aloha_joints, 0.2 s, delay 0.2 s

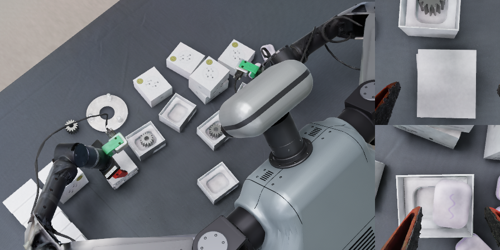R joints 16 121 -38 -46 -78 68, 345 -251 82, 33 11 -94, 30 -95 0, 57. L joints -26 130 -77 -4 61 45, 432 232 92, -3 -43 -90, -100 5 1, 91. Camera -81 399 1390, 32 -28 -90, -66 -75 0
[-0.457, 2.262, -1.350, -0.078, 1.064, 0.786, 1.00, 0.276, 2.108, -0.668, -0.806, -1.370, 1.193, 0.62]

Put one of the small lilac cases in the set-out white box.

[-0.457, 2.262, -1.350, -0.078, 1.064, 0.786, 1.00, 0.252, 2.112, -0.674, -0.829, -1.371, 1.205, 0.62]
